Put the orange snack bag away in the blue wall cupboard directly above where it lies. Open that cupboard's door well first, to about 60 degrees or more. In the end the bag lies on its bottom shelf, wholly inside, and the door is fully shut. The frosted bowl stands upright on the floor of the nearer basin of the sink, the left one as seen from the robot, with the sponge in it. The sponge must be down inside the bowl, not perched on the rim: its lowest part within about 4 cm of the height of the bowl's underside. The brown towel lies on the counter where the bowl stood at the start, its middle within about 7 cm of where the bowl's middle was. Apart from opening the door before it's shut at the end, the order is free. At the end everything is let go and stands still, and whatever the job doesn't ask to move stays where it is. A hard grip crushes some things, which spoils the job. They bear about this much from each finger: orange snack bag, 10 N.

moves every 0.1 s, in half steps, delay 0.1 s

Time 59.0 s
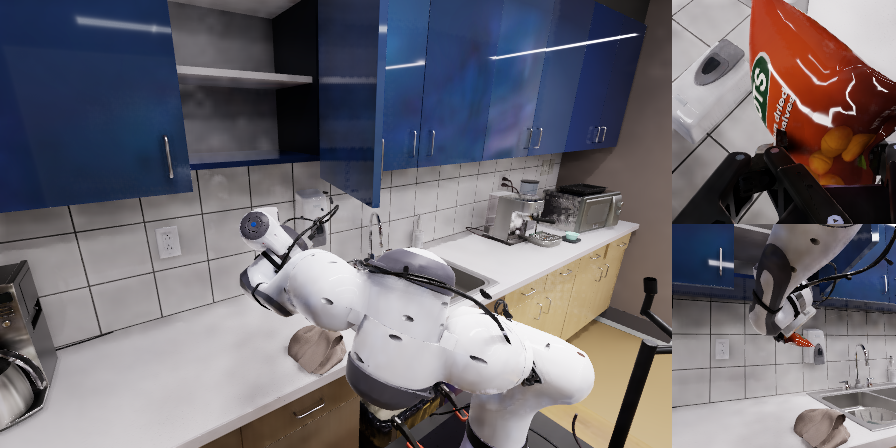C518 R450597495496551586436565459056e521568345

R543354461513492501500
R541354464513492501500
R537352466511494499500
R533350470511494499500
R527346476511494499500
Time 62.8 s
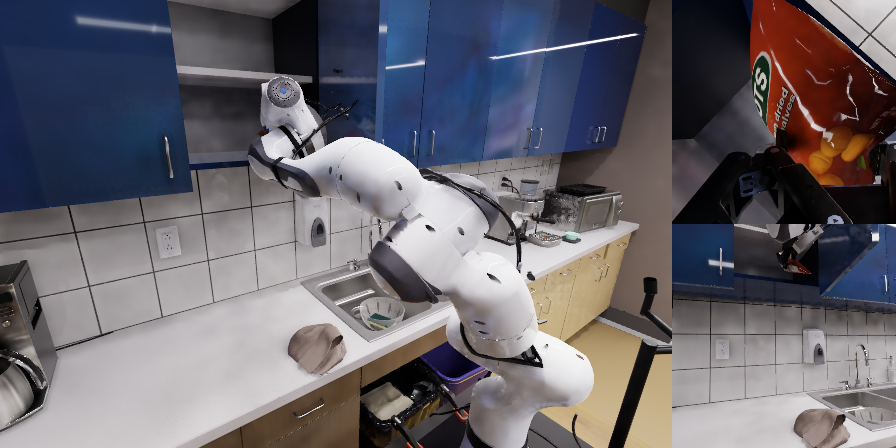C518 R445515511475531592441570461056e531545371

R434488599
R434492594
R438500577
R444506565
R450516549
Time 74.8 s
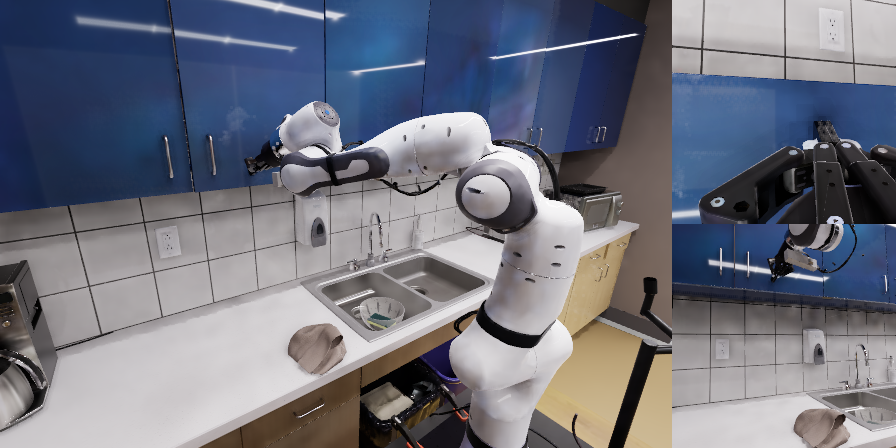C518 R431538492433546558435502424000e567528389

R490490505
R493494505
R497498503
hold
hold
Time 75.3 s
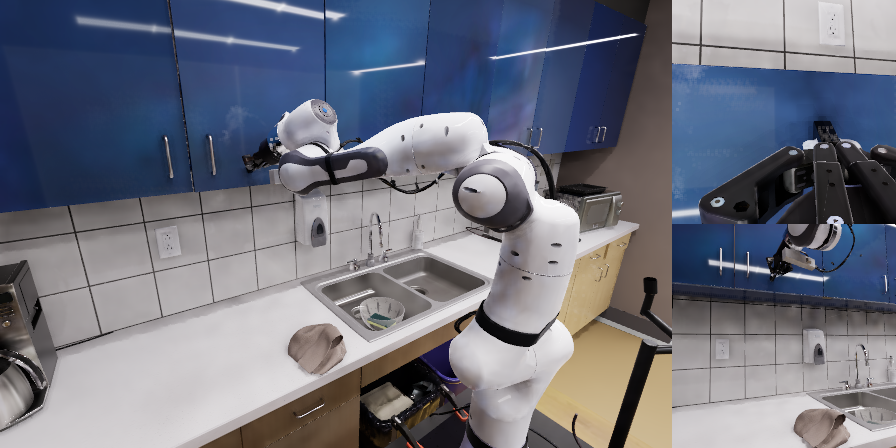C518 R430537493433545559434500425000e566528390

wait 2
R500500500
R499500504
R497500506
R496500507
R495500509
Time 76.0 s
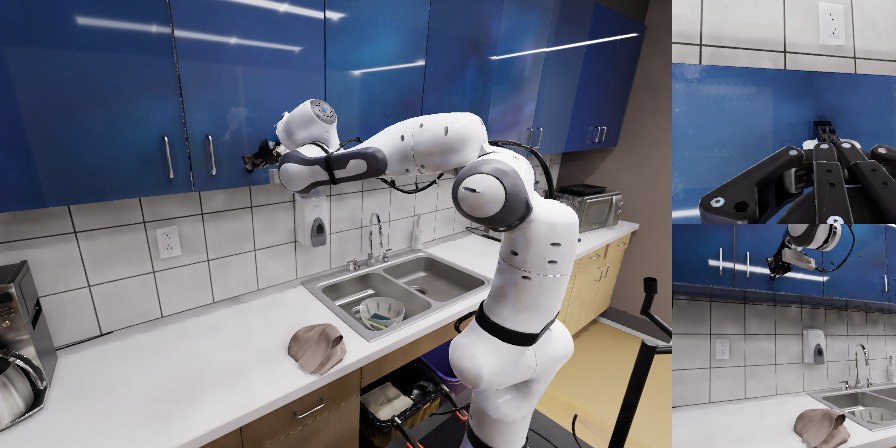C518 R430537493433545559434501425000e566528390

R493500510
R495500509
R495500509
R495500509
R495500509
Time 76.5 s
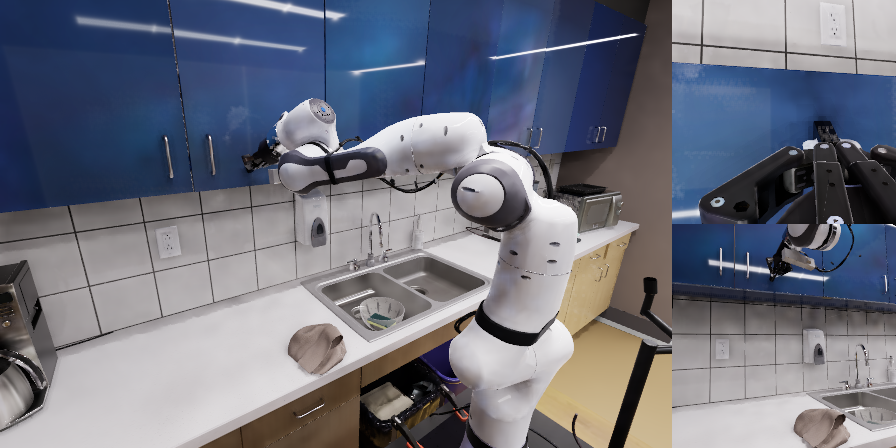C518 R430537493434546559434501425000e566528390

R495500509
R493500507
R493500507
R495500509
R507492495
R520482483
R555478461496504496519
R588478436492508490519
R614526431483514480540
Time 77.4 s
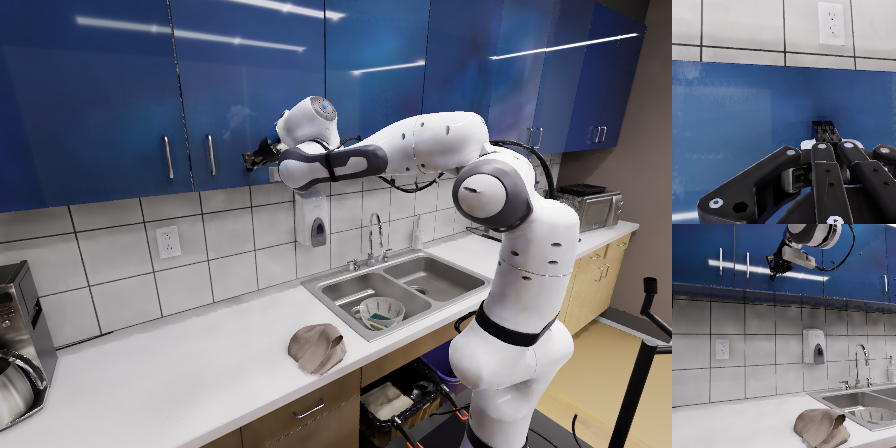C518 R432535491434548558433499426012e567528387

R629578433476516470532
R628628446470516467539
R620656460469514469529
R608668471469512472533
R598670476470508473524
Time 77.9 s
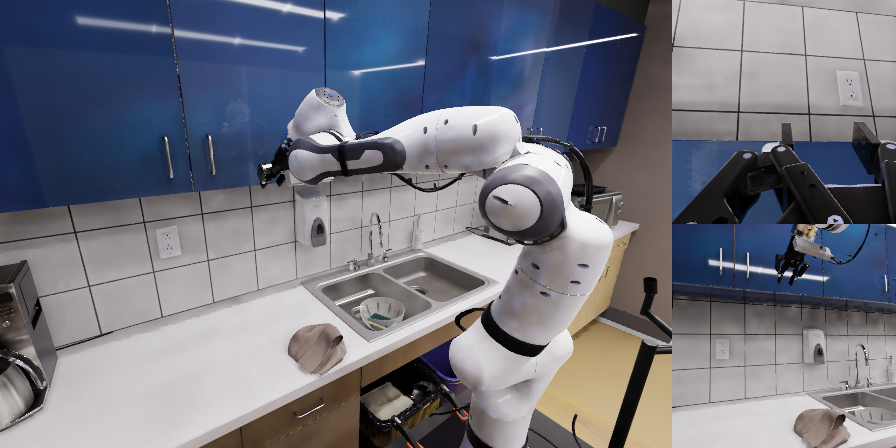C518 R450554484452569554425501433058e572527376

R589670476471506476526
R585666475471506476517
R581664476471504479512
R577664478471504479500
R571666481469502480500
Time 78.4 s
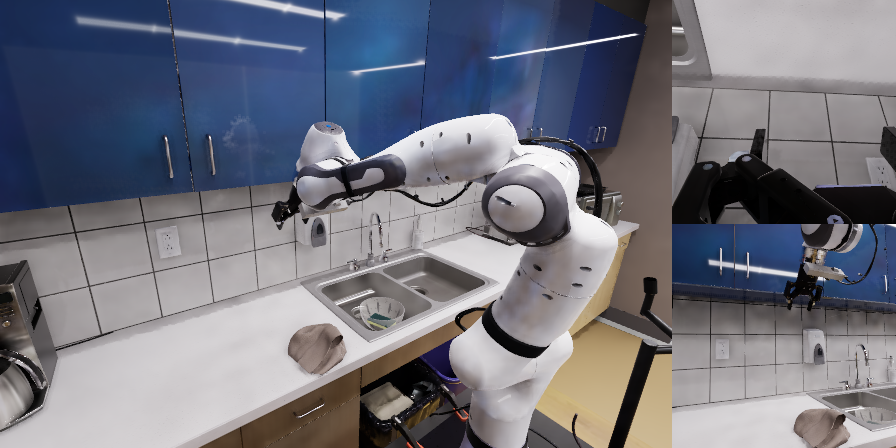C518 R465588482470586541421502438087e572527377

R566668484469502480500
R562668486469502483500
R559668489469502483500
R559668492471500484500
R558668493472500483500
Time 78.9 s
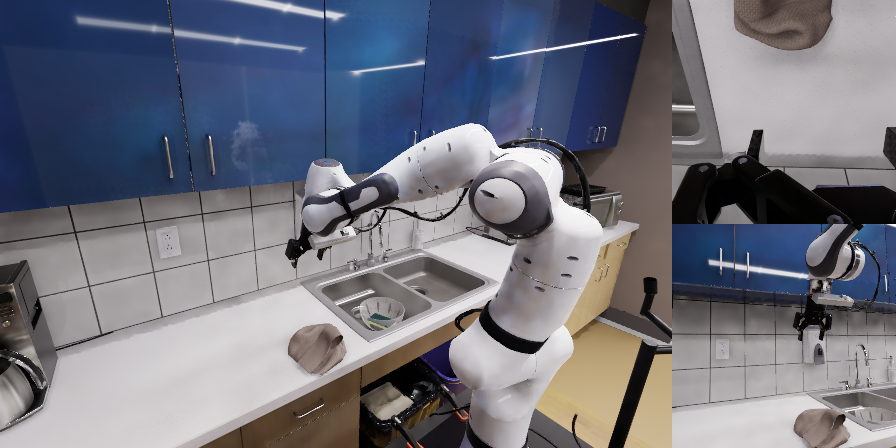C518 R474616481482595526420501440087e570527384

R552660496474500484500
R548652498475500486500
R538628500481500488500
R534610501484498491500
R524580500490500493500
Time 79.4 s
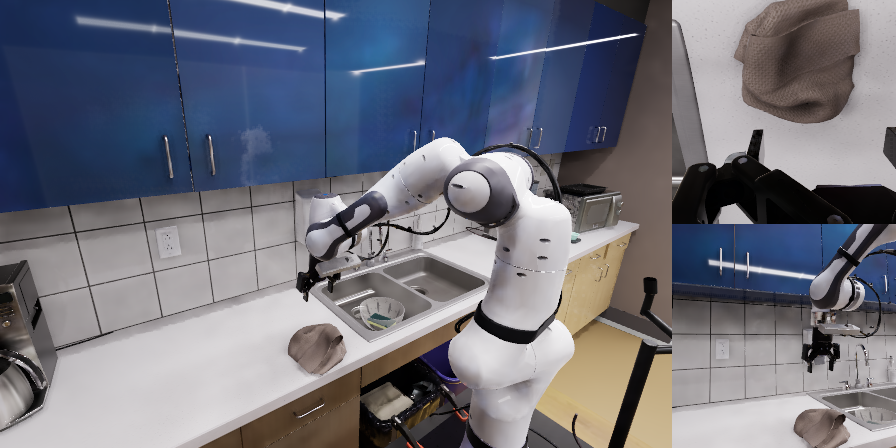C518 R483643480493599510419500441087e566529397

R517558502494500497500
R510530504
R506514503
R504502504
R504500504
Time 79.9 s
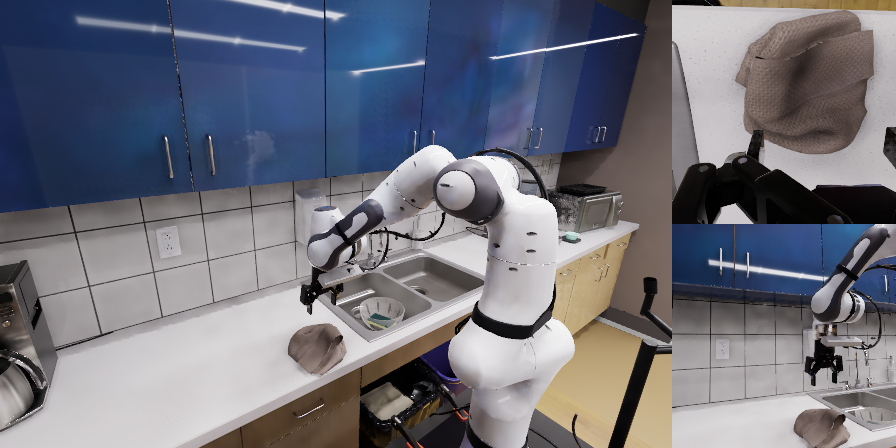C518 R484651480495600506419500441087e564531403

R504500504
R504500504
R504500501
R504502498
R504502493
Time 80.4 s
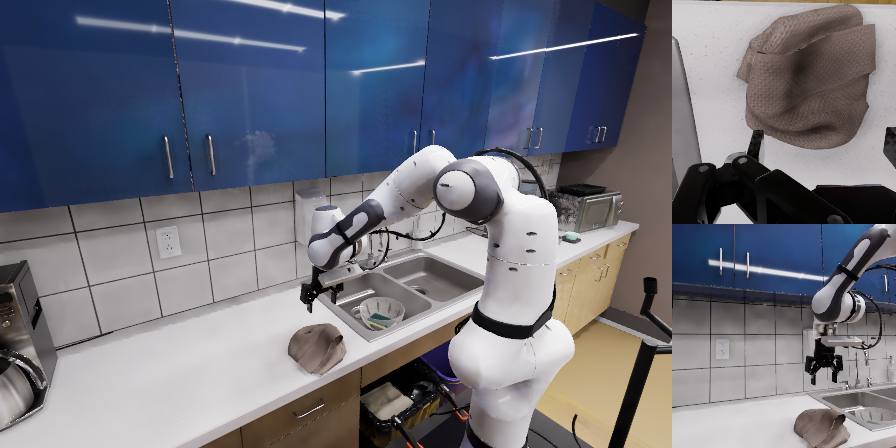C518 R484650481494600507419499441087e564531403

R504502493
R504500493
R504498496
R504496498
R504494498
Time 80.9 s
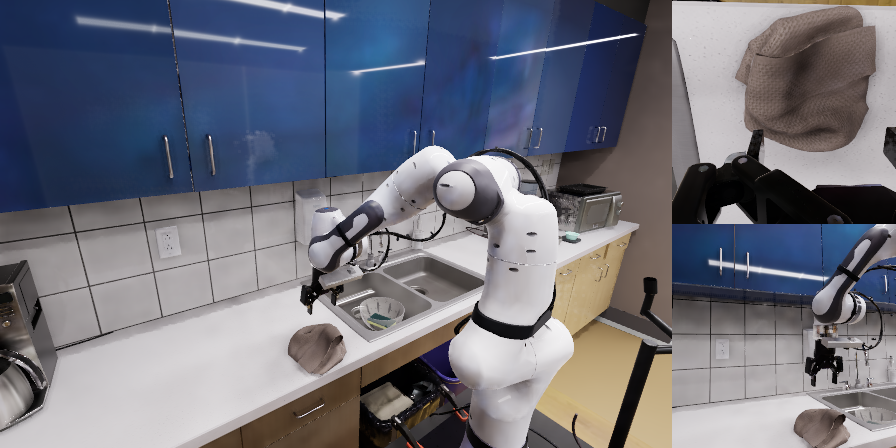C518 R485651480494600507419500441087e564531402

R501496499
hold
hold
hold
hold
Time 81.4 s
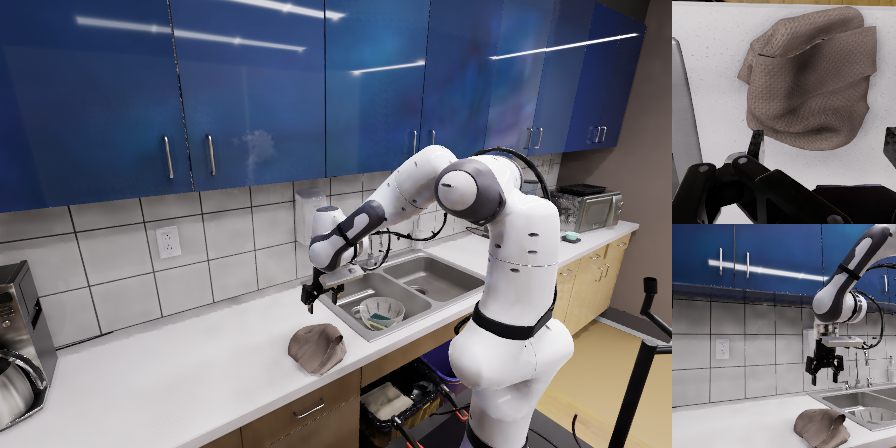C518 R485650480494600507419500441087e564531403

R494522503
R490542505
R482578511
R475608515
R475628515
R477634514
R481622512
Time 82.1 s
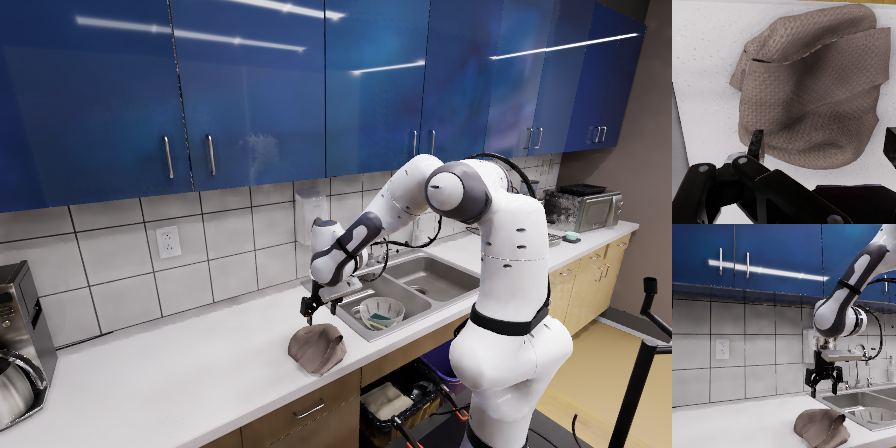C518 R484666481494600508420500440087e561534410

R484604512
R484578512
R484560512
R484536515
R483528509
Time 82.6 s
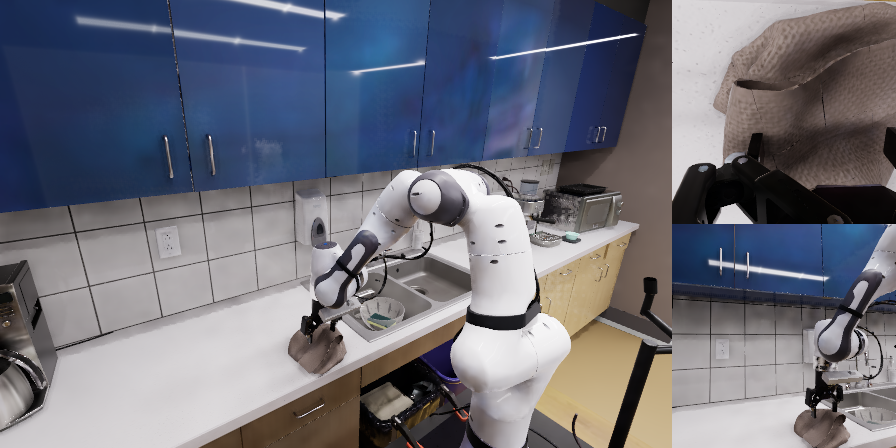C518 R484678481494600508420500440087e557539419

R483526509499502499460
R483526509497502500460
R485526508497504500460
R485530502496502499460
R481534494496502499460
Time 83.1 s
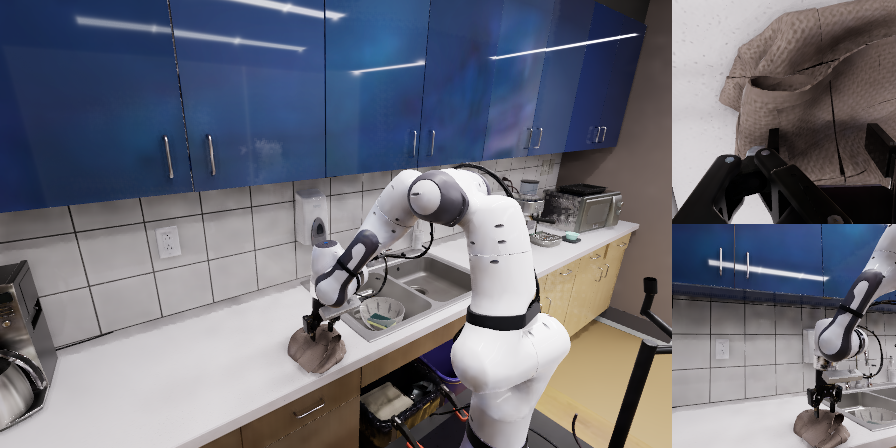C518 R484677484494599509420501441056e557539418

R478538488494500500460
R475542483493500499460
R474544479492500500462
R475544480492500500462
R476544481492502500462
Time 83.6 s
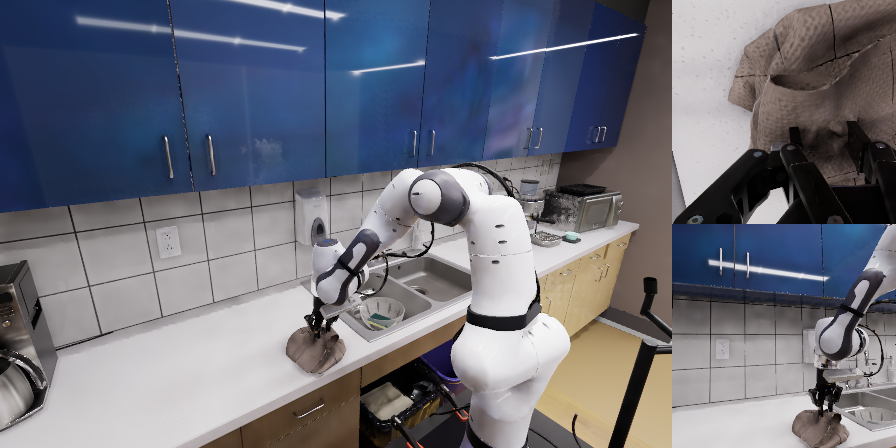C518 R485676485494599510420502440038e557539418

R476544481492502500490
R476544481492502500490
R476544481492502500490
R476544481492502500490
R478544483492502500490
R478544483492502500490
R478544483492502500490
R478544483492502500490
R478544483492502500490
R478544483492502500490
R478544483492502500490
R478544483492502500490
R461532475492502500490
R443522467492502500490
R406518449493502499490
R372516432493502499490
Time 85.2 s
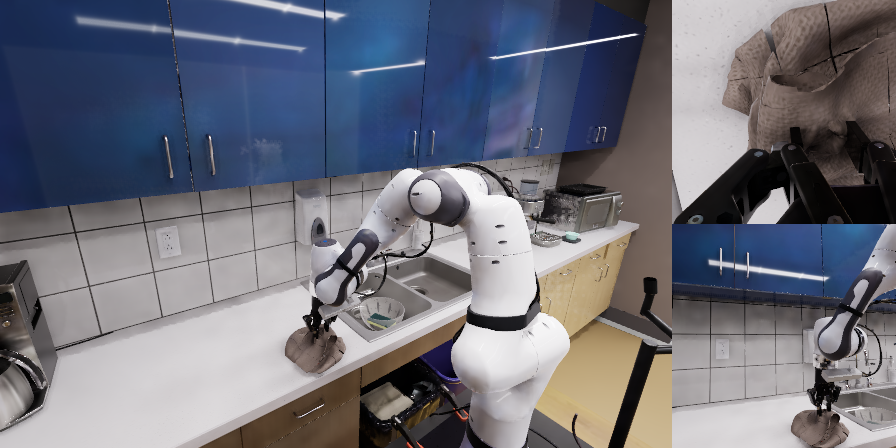C518 R481675483494599511420501440035e555539418

R349524419491502498465
R342532418491504498469
R345532429491504498470
R350532439494504497471
R363532451494504497471
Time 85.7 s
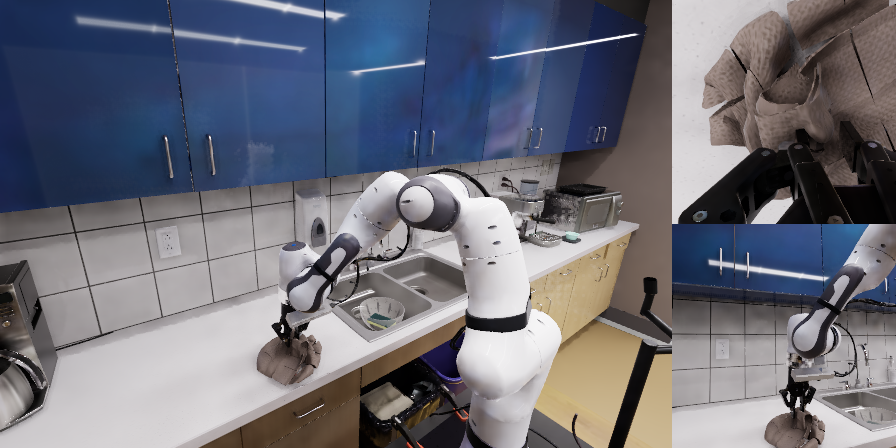C518 R456674468493599509421500439029e546543416

R376532458496506496490
R404532472496506496490
R424532482496506496490
R450526495497506497490
R469520501498506496490
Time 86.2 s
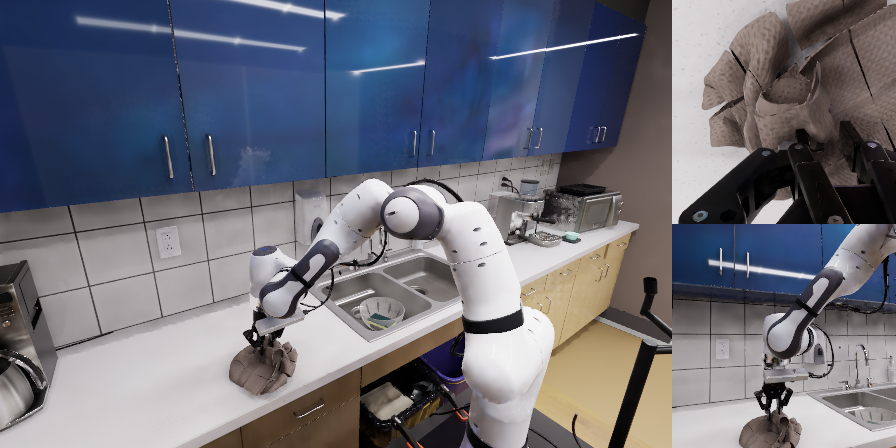C518 R440674461493599508421499439029e539548417

R479518505498504496540
R485518505498504496540
R485520505498504496540
R487520505498504496537
R489520506498504496528
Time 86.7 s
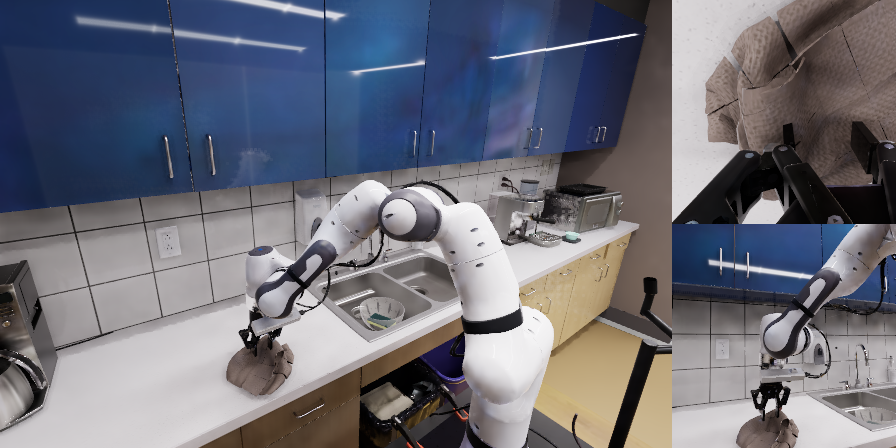C518 R439674460493599507421499439056e537549418

R492518506498504496519
R492514506498504496510
R493510505
R494504503
hold
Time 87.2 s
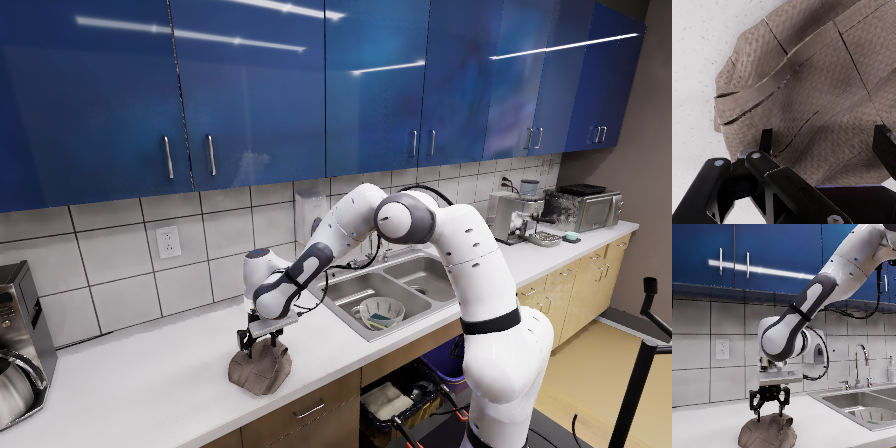C518 R438677462495600507419500441075e536551419

R498498496
R501498496
R501498496
R503498497
R503498497
R503498497
R503498497
R503498497
R503498497
R504498498
R504498498
R504498498
R504498498
R504498498
R504498498
R504498498
R504498498
R504500498
R503500500
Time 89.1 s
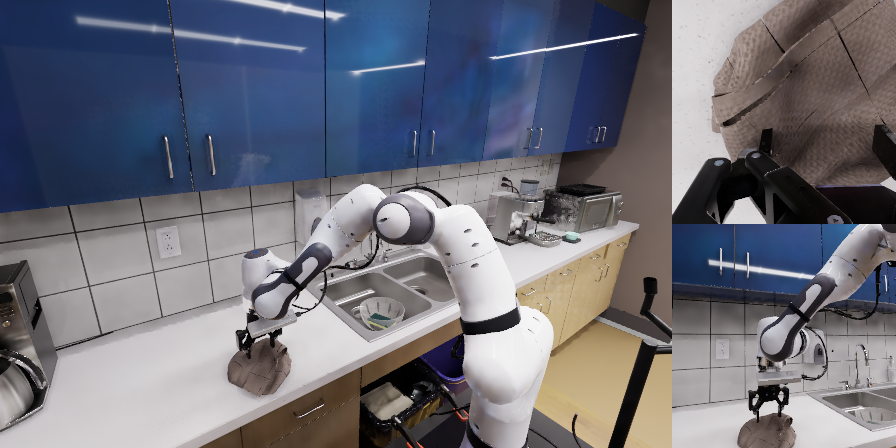C518 R437677461495600507419500441075e535552419

hold
hold
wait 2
R500482500
R500464500
R503428497500500500511
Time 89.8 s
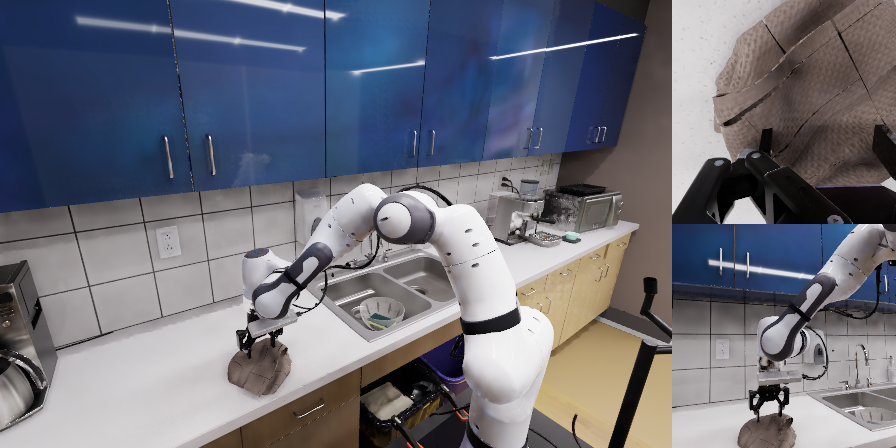C518 R438676461495600507419500441075e537550418

R505396494500500500511
R512372484500500500511
R519360476
R527364468
R534372463
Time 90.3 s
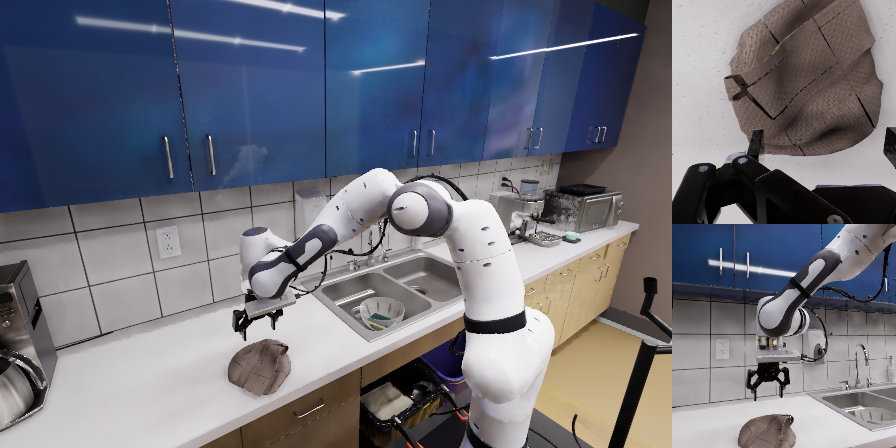C518 R438655459494599508418500442087e543543412

R534394466
R531410469
R524436476
R518454484
R511474491496496499500
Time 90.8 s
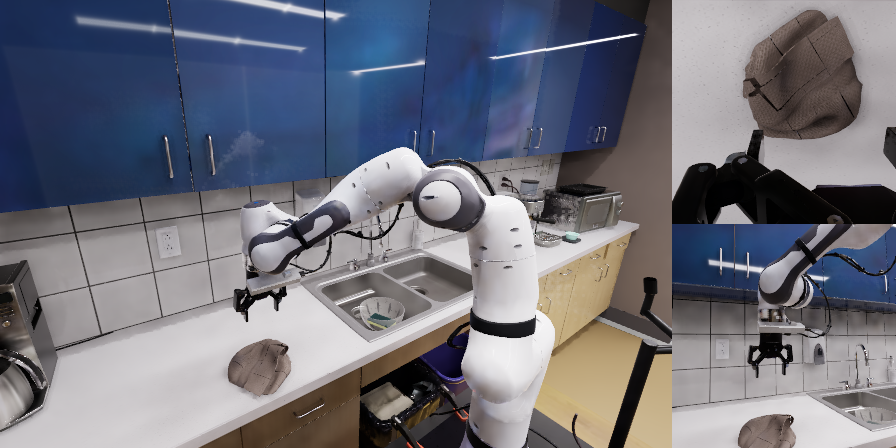C518 R443638454495599509418501443087e550536404

R506488497496496499500
R501494499494496500500
R499496499496496502500
R497496500496494502500
R496494499496494502500
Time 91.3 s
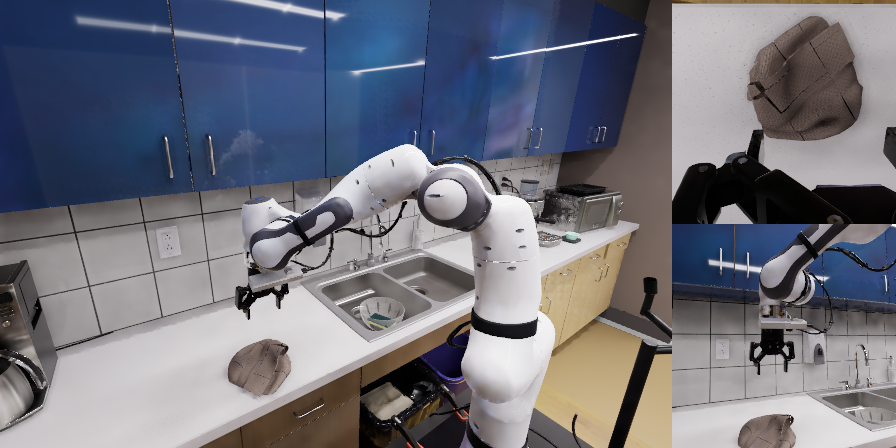C518 R444637453495600508418501442087e552535402

R496494499
R496494502
R496496502
R496496502
R496498502
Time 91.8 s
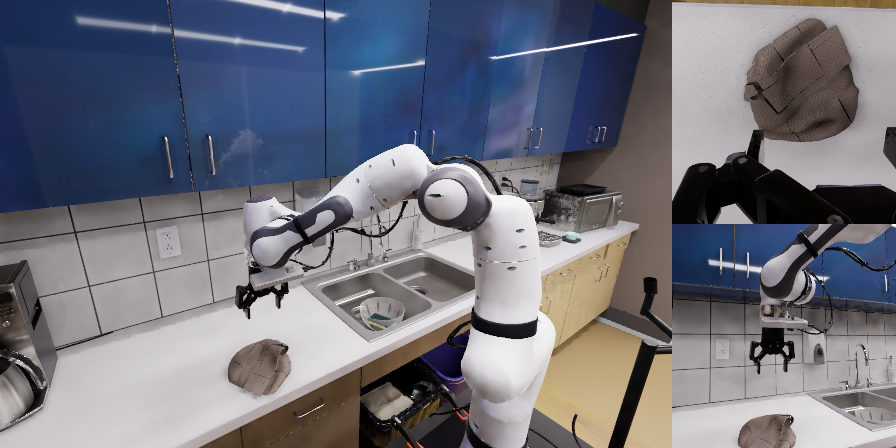C518 R444637453494600507420499441087e552535402

R496498502
hold
hold
hold
hold
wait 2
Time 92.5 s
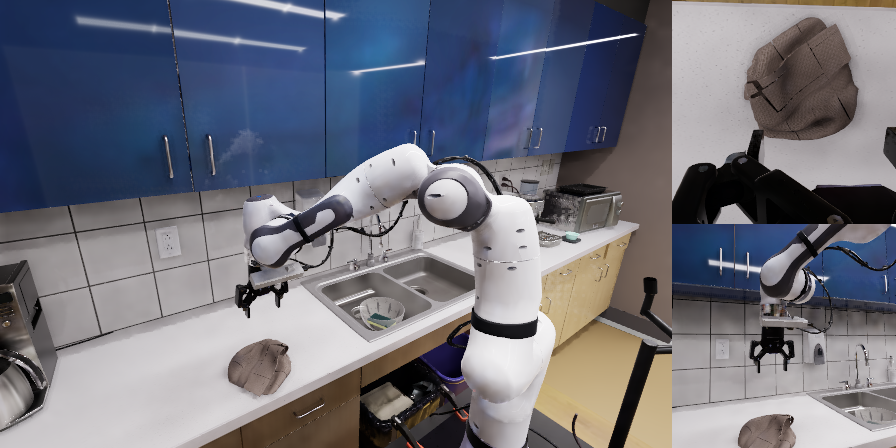C518 R444636453495600507420500441087e552535402

R497504500
R497504500
R497504500
hold
hold
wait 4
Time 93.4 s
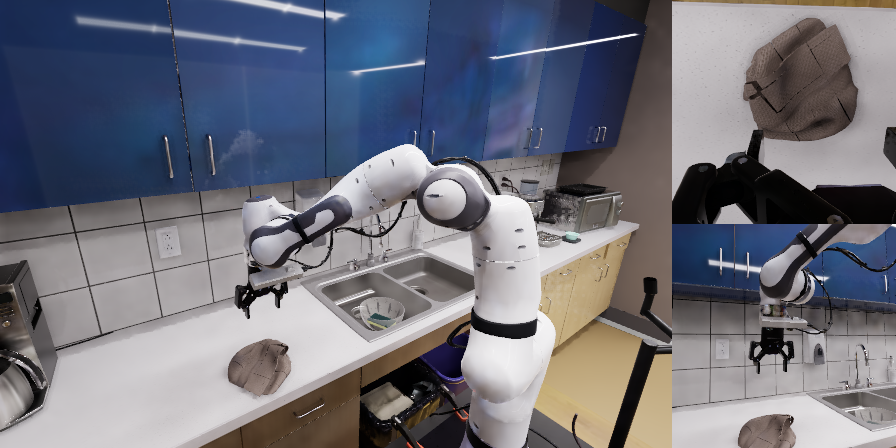C518 R443637453495600506420499441087e551535403

hold
hold
hold
hold
hold
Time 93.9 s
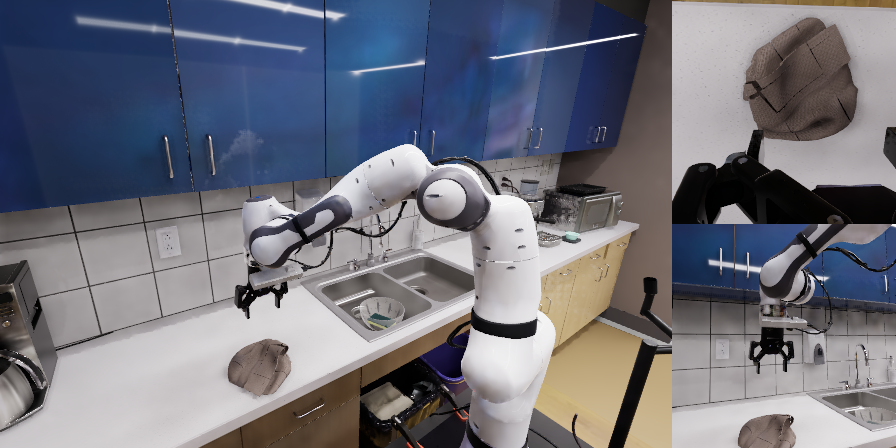C518 R443637453494600506420499441087e551535403

done
